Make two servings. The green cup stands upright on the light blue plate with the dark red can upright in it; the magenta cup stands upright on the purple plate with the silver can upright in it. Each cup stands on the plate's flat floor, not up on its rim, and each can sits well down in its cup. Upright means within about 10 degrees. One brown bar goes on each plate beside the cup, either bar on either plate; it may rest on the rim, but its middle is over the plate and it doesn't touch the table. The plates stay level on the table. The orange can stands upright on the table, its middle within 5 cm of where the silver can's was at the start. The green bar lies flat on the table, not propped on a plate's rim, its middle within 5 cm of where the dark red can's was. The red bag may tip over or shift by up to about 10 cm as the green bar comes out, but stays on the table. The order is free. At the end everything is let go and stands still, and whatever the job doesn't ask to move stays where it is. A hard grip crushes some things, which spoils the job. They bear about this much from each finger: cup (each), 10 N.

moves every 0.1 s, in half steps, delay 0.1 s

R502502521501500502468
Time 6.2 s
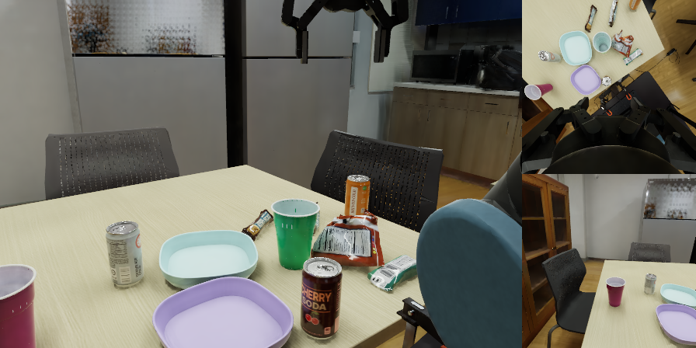C517 R526505373501600500600499500085

R504504543499502503468
R508516590499504503468
R509528630
R511550669500508500482
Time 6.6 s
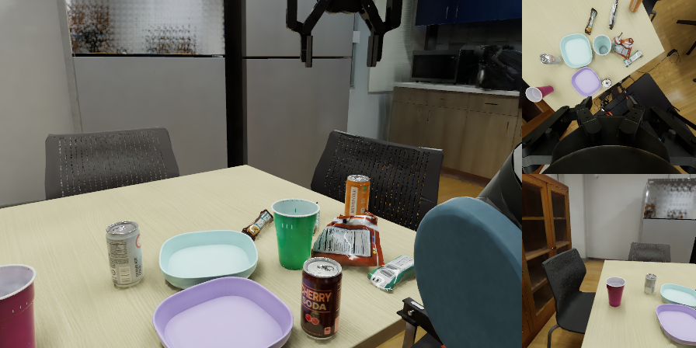C517 R526506378500600500600500499065

R514568697500510500495
R516590709500512500500
R519606715500514500500
R518622713500514500500
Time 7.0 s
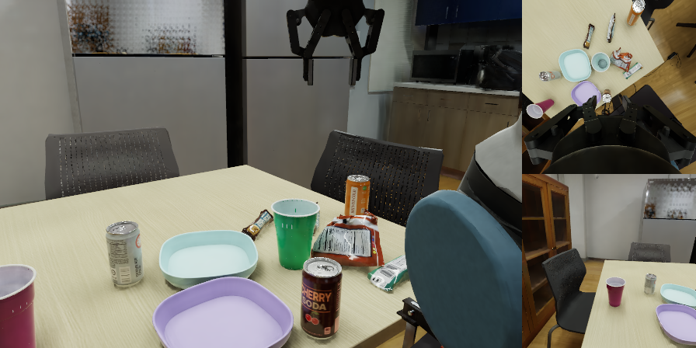C517 R527511397500600500600500496053

R519632710500514500500
R518644704500516500500
R517652698498516501500
R518662690498516501500
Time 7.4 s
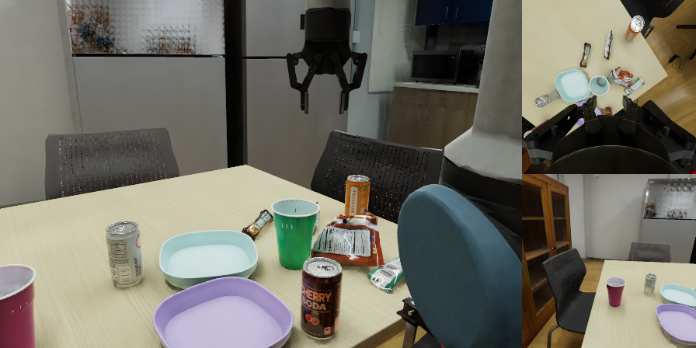C517 R529527425500600501599500489053

R517670684498516501500
R516680673500514500500
R513690664500514500500
R512692639500512500500
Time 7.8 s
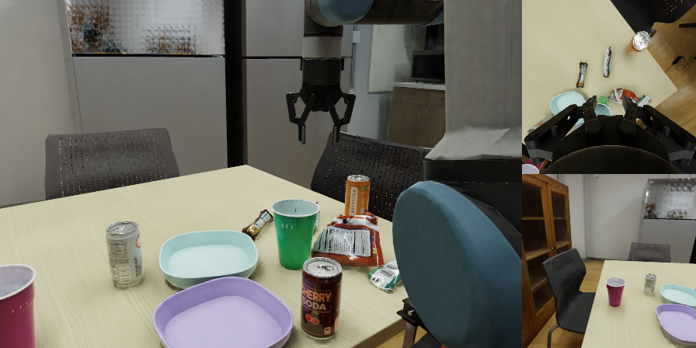C517 R531547448500600500599500483053

R510692618500512500500
R508666583500510500500
R506640555498508501500
R505598531
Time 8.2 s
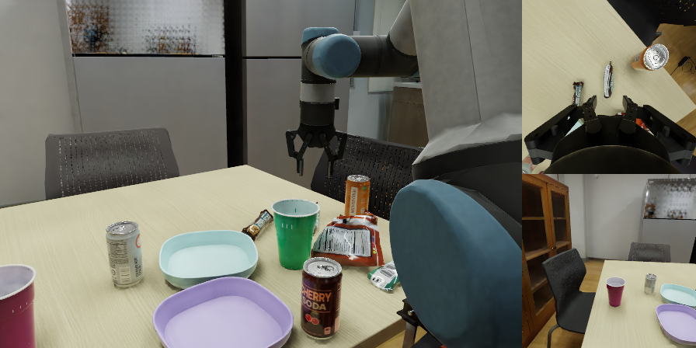C517 R532566462500600501598500479053

R504562516
R504536507
R502518504
R503510501
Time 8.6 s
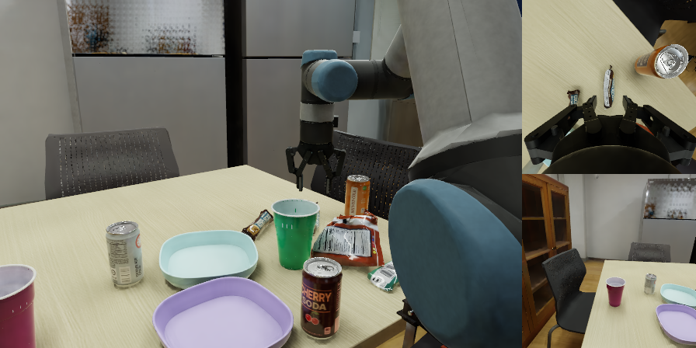C517 R532577466500600500597500477053

R500506500
hold
hold
hold
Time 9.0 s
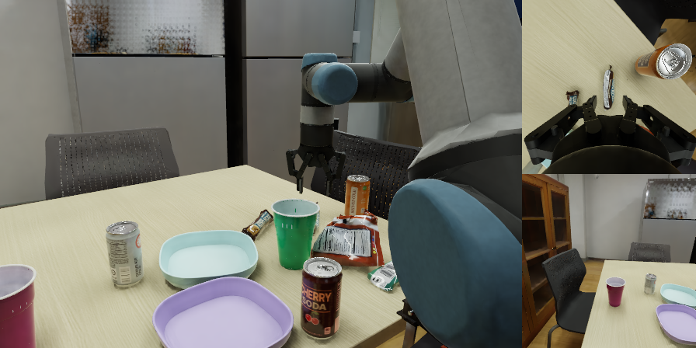C517 R532579466500600500597500477053

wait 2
R499520503
R496542506502502499500
R495574507
R495600507500504500500
R496604504
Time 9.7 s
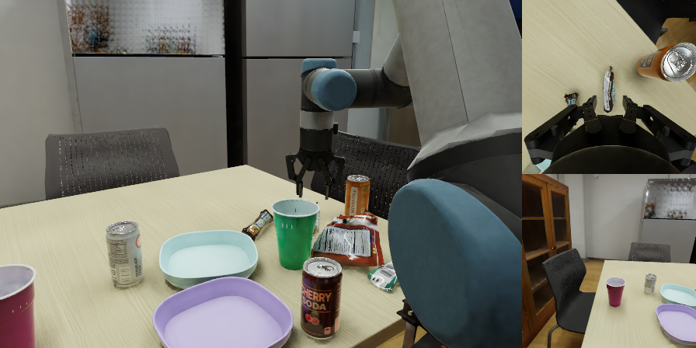C517 R532583467500600500597500476053

R496602500
R496576497
R496552497
R497530495499500498460
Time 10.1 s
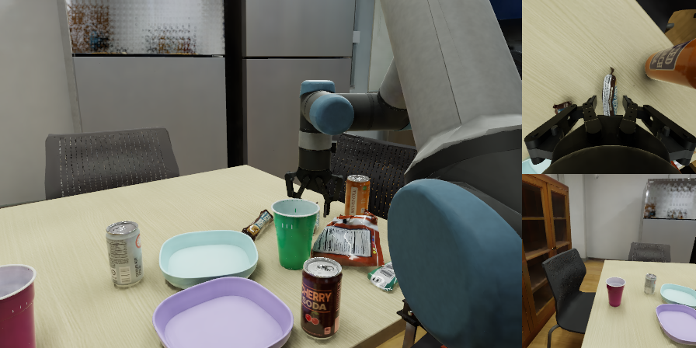C517 R532593468500600500597500475053

R497516495499500498460
R497508495499500498460
R497504495
R498502496500500500460
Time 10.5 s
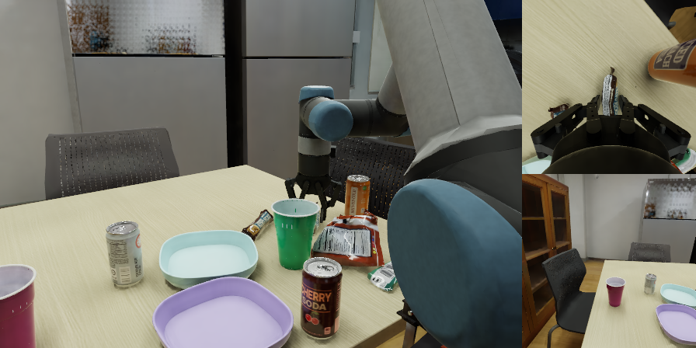C517 R532596468500600500597500474033

R498500496500500500474
R498480496500502500483
R498462496500502500483
R478434482500514500483
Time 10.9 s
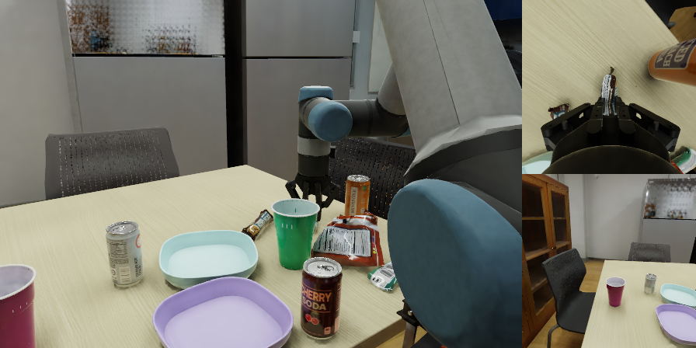C517 R532596468500600500597500474017

R457408468500526500490
R418398440500548500490
R387394418500564500490
R359404399500582500490
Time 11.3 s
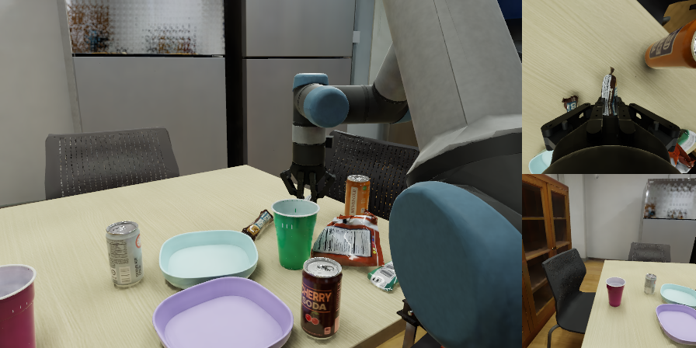C517 R527588464500600500594500465017

R341414385500592500490
R330428377500600500490
R326440373500606500490
R322456370501604502490
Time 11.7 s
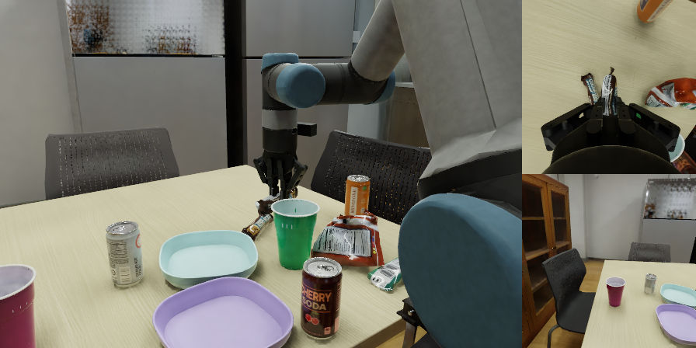C517 R511579453501600499578499438017

R321468368501604502490
R332490376501592502490
R344506386500580500490
R382524412500560500490
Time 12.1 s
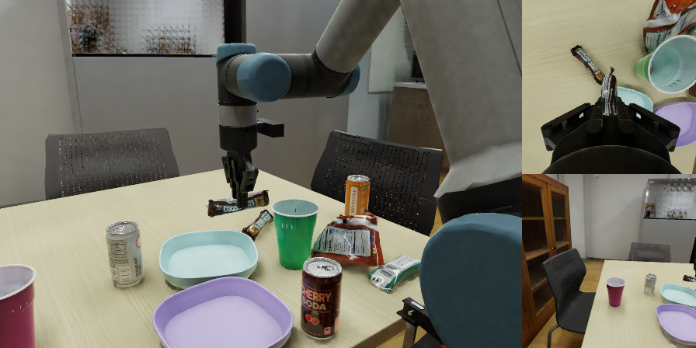C517 R487575436500600499541499409017

R414538436500544500490
R447532462502528499490
R470524481502516499490
R485512492500510500490
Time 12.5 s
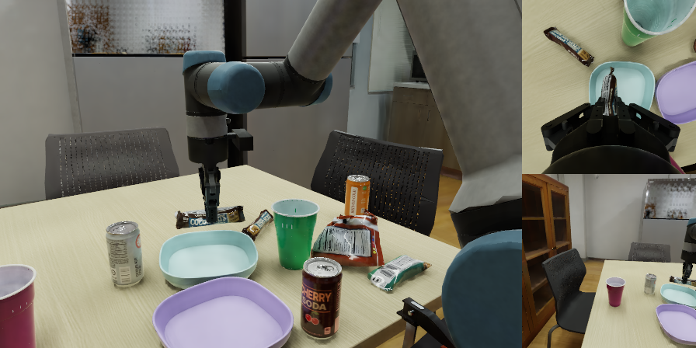C517 R476578427500600499522499402017

R492506497
R497500499
hold
R499496503
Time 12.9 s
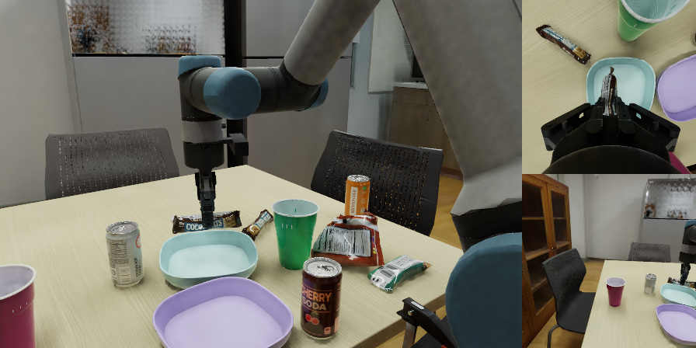C517 R474580426501600499518499402017

R499496503
R499496503
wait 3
R500518504
R499540507
R499564507
R499584507
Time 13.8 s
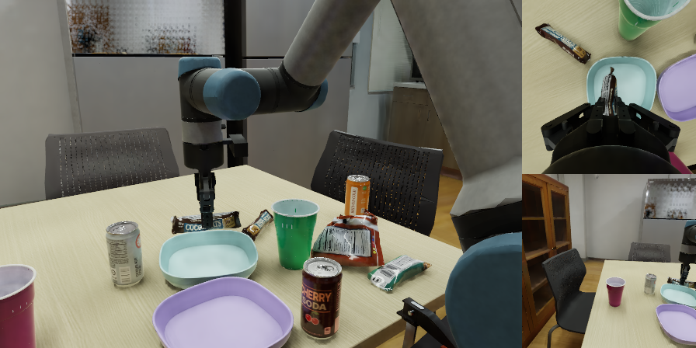C517 R474581426500600499517499402017

R500584504
R501578502
R502560499500500500521
R503542496500500500521
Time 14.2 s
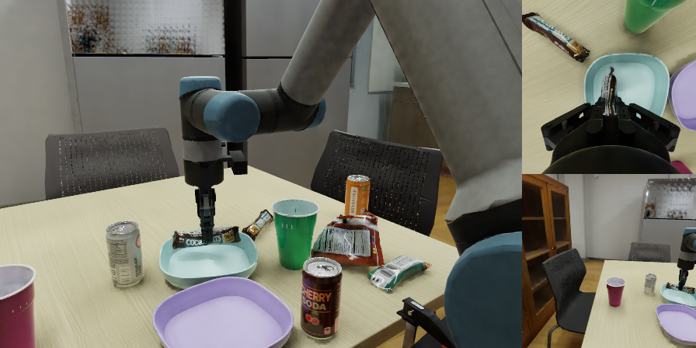C517 R473589427500600500518500402017

R503528496500500500521
R504518496500500500521
R503512496500500500513
R504510496
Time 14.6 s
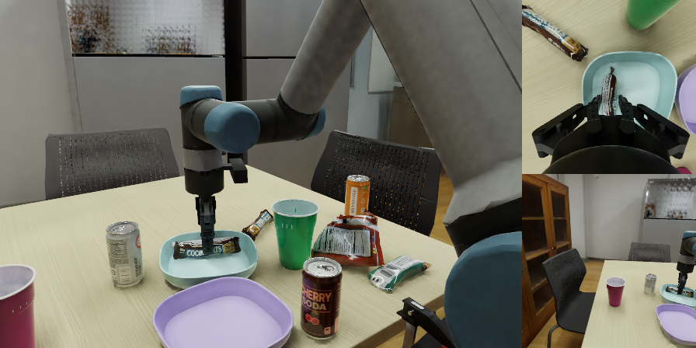C517 R473593427500600500518500402038

R503508496
R503508496
R503506496
R501504497
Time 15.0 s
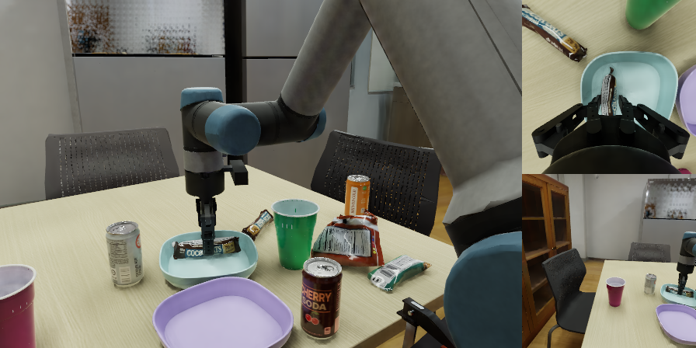C517 R474594427500600500518500402038

hold
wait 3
R500478500
R500456500
R511418495504496480540
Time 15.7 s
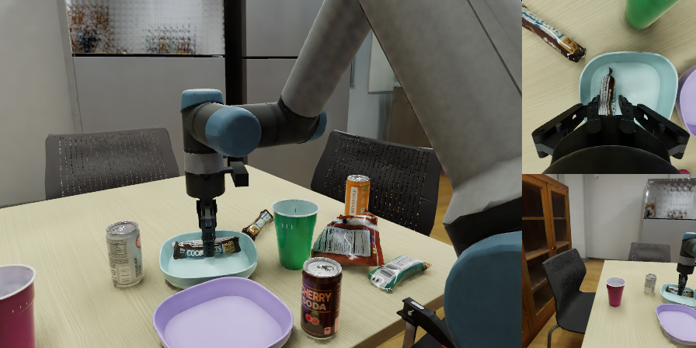C517 R474595427500600500518500402038

R522386491508490462540
R545372477516482434540
R566366467524474410540
R585374455532470394534
